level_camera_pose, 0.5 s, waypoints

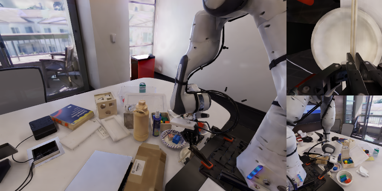R 282 603 530, 11 92 -39, -61 37 70, 9. Camera 655, 1 47 88, 100 -2 0
R570651382511592461439537570009

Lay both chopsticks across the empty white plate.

R571654382510592463438535570000
